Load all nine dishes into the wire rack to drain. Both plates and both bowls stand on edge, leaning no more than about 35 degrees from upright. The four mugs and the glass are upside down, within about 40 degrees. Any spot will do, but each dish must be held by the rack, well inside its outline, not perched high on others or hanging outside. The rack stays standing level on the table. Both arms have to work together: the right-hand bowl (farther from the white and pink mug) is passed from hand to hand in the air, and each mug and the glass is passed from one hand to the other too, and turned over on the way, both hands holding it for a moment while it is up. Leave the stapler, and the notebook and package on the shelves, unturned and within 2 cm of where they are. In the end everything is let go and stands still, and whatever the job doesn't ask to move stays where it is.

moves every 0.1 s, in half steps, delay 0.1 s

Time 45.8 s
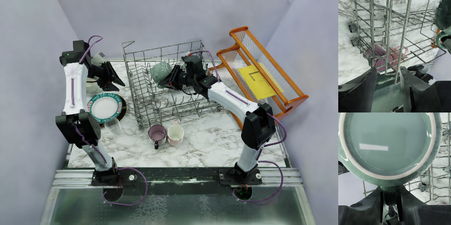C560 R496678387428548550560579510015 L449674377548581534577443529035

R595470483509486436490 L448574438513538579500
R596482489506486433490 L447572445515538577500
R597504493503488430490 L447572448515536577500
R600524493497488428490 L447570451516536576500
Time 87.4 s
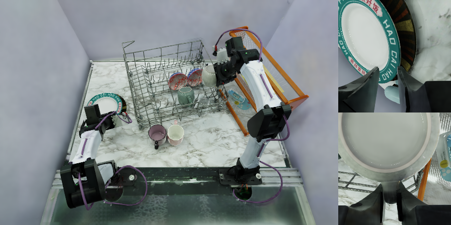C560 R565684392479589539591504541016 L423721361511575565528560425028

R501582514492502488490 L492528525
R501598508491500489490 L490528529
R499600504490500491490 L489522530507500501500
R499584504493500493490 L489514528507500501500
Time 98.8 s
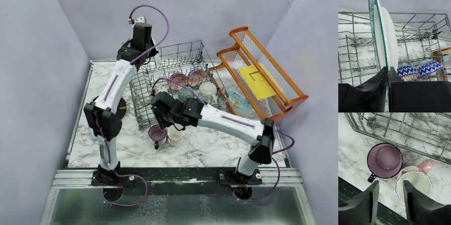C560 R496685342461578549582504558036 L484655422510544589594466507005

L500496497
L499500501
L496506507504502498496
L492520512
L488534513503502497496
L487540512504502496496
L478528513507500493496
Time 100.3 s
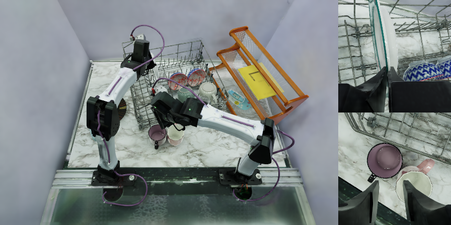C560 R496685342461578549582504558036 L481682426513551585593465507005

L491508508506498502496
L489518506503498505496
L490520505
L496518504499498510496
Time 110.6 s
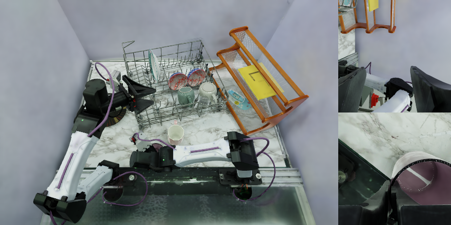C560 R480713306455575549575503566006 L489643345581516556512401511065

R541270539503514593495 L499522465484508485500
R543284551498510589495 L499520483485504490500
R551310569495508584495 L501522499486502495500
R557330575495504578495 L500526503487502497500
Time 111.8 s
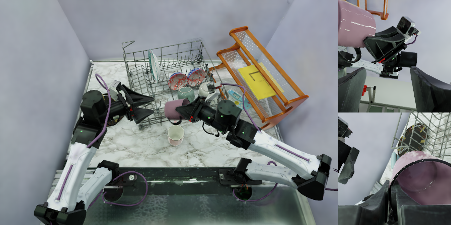C560 R513657345425510566549575544006 L489644338585511551503401517065

R460366534515474586495
R451382513515470577495
R457392488517472566495
R466394475519474557495
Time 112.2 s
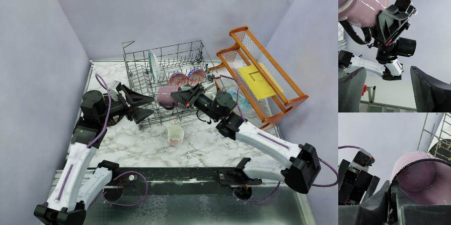C560 R506653357423492564525588540006 L489645338585512551503402517065

R485396468521480545495
R498400466523486537495
R505406467523488531495
R507414468523490526495
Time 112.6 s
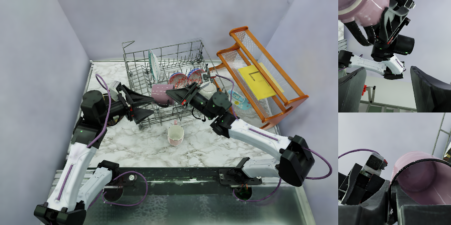C560 R502650357422484560512591540006 L489645338585512551503402518065

R507420471521490524495
R507424471521492521495
R507428474520492520495
R509436478517494517495
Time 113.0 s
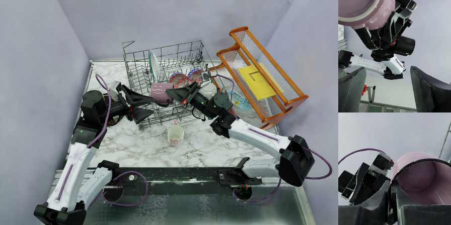C560 R502647356421479558508590543006 L489645338585512551503402518065

R510446485514498515495
R512454489511500512495
R511464494509502508495
R507474495506502505495
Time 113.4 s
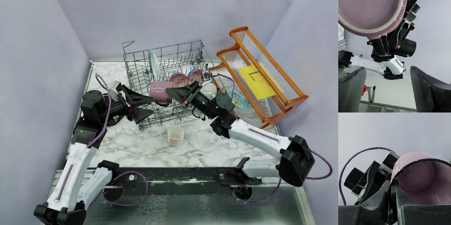C560 R502642354421472555502588547006 L489645338585512551503402518065

R503486500
R500496503
R499500504
R497500503
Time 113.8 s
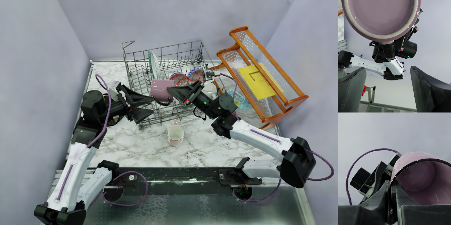C560 R503639353422469554500587549006 L489645338585512551503402518065

R497500503
R497502503
R499506504
R498510506
R499510504
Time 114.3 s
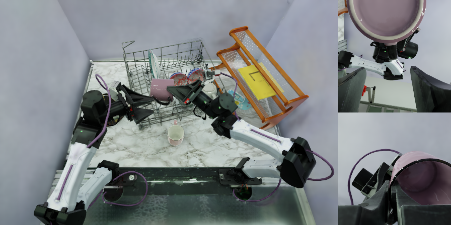C560 R503638353422468554499587549006 L489645338585512551503402518065

R499508504
R499506504
R500504503
hold
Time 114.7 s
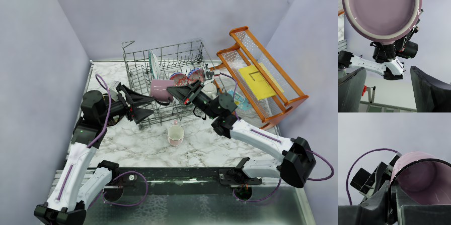C560 R503639353422470554500587549006 L489645338585512551503402518065

hold
L506498508500498500500
L514496515
L525498523497496500500
L533496526496498499500
L525488523
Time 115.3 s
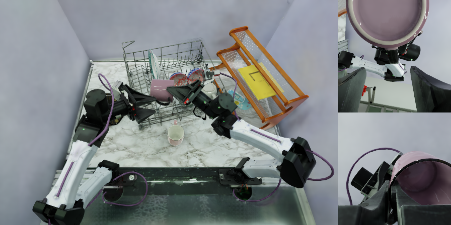C560 R503639353422470555500587549006 L491647339585515551505402520065

L521480521501496496500
L518472516502496494500
L519470512504498493500
L518466510504498493500
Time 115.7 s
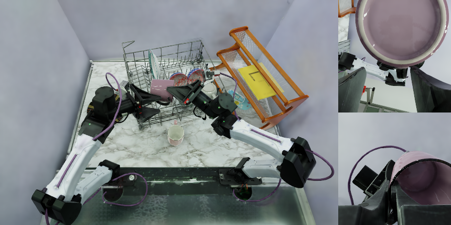C560 R503639353422470555500587549006 L495650342585519550507403525065

L510464509507498493500
L512464508505498494500
L512462508507500493500
L516462506505500494500
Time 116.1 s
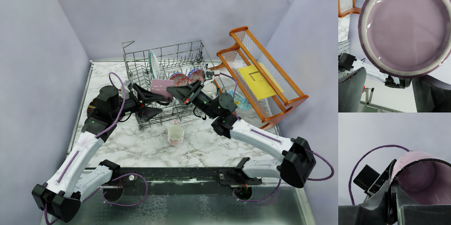C560 R503639353422470555501587549006 L497652344584520550507404527065

L510462506507500493500
R497502497 L506462505507498493500
R497500497 L502464504507498493500
R497500497 L502464504505498494500
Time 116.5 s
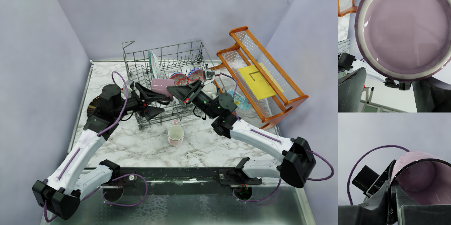C560 R503639354423470556501587549006 L499652344585520549507404527065

L502464504505498494500
R497500497 L502464504505498494500
L501468501505498494500
L500478497505500494500
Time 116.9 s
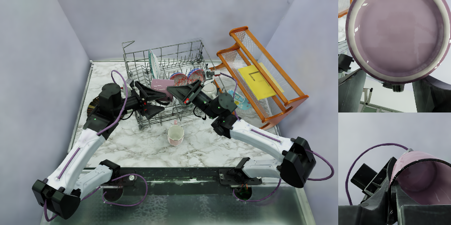C560 R503639353422470555501587549006 L499649345585519550506404527065

L500486497
L500492497
L498496496
L498498496
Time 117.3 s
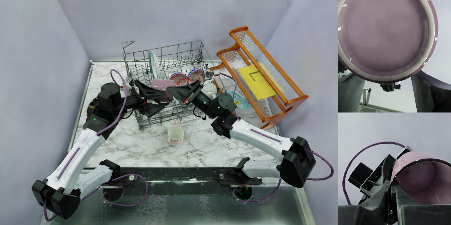C560 R503640353422470555501587549006 L499647345585517550504403525065

hold
hold
L501504499
L501504499
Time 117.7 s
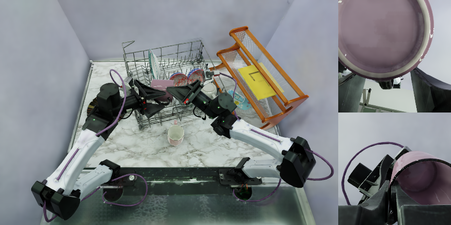C560 R503640353422470555501587549006 L499647345585516550503403524065

L501504499
L500504500
L500504500
L500504500
L501504499
L503504500
L501504501
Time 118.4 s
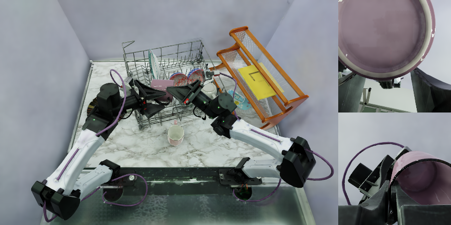C560 R503640353422470555501587549006 L499647345585516550503403524065

L500504503
L500504503
L501504501499500501460
L500504500499500501460
L499502501499500501460
L499502501499498501473
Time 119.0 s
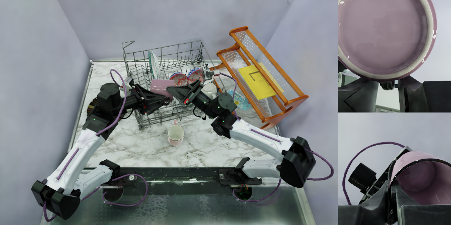C560 R503640353422470555501587549006 L499647345585516550504403525025

L500502500499500501477
L500502500500500500487
L499502501500498500487
L500502500500498500487
R500500500500500500523
R500500500500500500523
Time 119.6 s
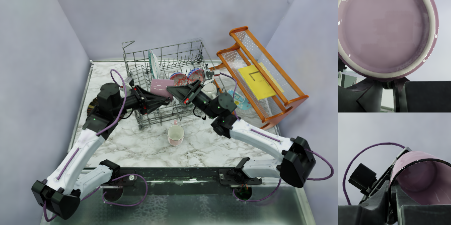C560 R503639353422470555501587549007 L499647345585516550504403525014

R527524494494494492521 L473518506504502514490
R550560491485492481500 L451530507509506526490
R561582482492492458508 L451538528514506544490
R565596475501494439508 L459536552518502558490
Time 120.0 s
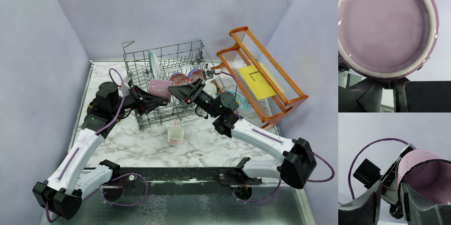C560 R506639353420471553500587549030 L496650346584521550510404524014

R532614461504488423506 L481530561522508565490
R495654463497482407500 L490516563531512568490
R476676470491480399500 L488516562534514567490
R475682467490478397500 L488506556537516567490
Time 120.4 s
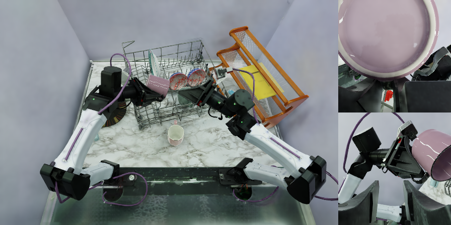C560 R513639348415482549517580558036 L493658357575546549540411522014

R479684463490476397500 L488506556535518569490
R486686461488476396500 L488512559532518569490
R498682460490476397500 L482516559528518571490
R506676457490476397500 L477516559528516571490
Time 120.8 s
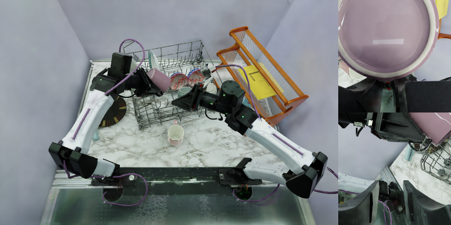C560 R508650345409513541538568563036 L492661366560563548569428508014

R517672456492476397500 L472514558528518571490
R523666456494476398500 L468512557528518571490
R531662456495474397500 L464512553526518571490
R538658454495474397500 L459512552523516571490
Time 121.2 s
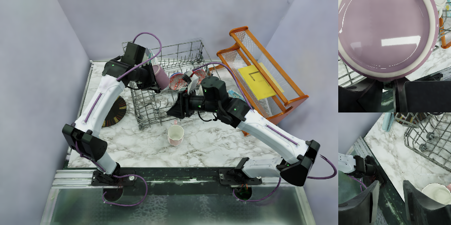C560 R504662340415543532551550570036 L490667375541577549589455496014

R545650455495472397500 L458512551520516571490
R551644454497472398500 L455512551520516571490
R555640456497470398500 L458514551518516570490
R557634457497470401500 L459516552520516568490
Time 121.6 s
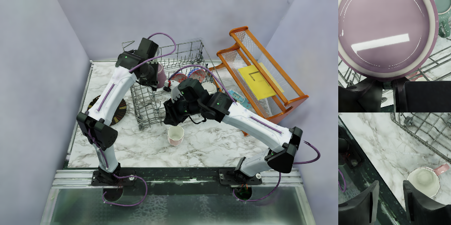C560 R501674337432569525556529578036 L487673382519585550598488484014

R554628457497470407500 L475522558519514560490
R554622460496472414500 L487528566520512550490
R560618462496476427500 L490530550516508536490
R563612468495482439500 L488528535514504523490
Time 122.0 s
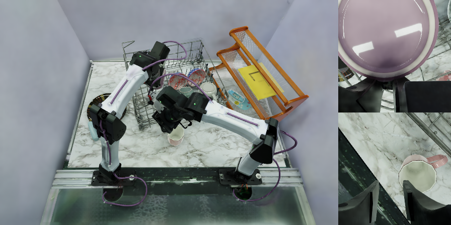C560 R498687333452586519552510585036 L485681387499587550595516474014

R568588475494488452500 L489508525515500510490
R569572476492492458500 L490492518514498505490
R567566476491492462500 L494474519518496500490
R565562475491492462500 L494468519518496497490
